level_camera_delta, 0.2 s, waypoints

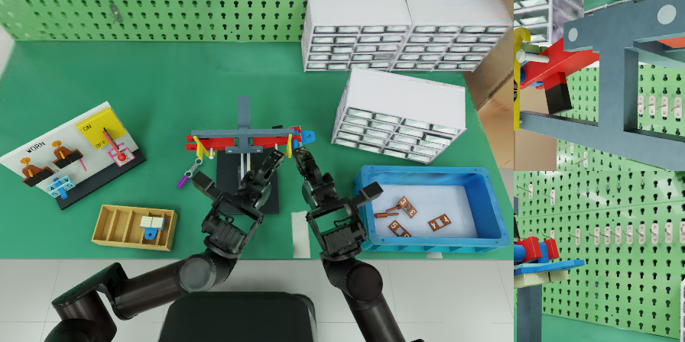R 102 687 368, -37 0 93, 0 100 0, 14. L 48 672 354, 54 -1 84, 0 -100 -1, 0. Camera 990, 0 90 43, 100 0 0

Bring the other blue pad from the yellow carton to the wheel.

R503516501500499500496 L485502479499500500500
